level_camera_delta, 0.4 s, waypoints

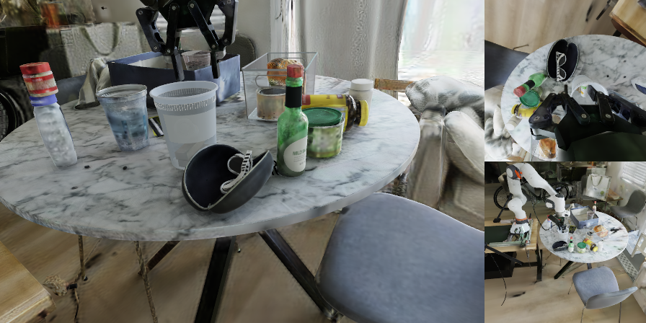R -72 88 463, 5 100 -1, -99 5 13, 50. Camera 262, -3 46 89, 100 6 0

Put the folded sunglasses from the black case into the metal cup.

R534571432527495487499
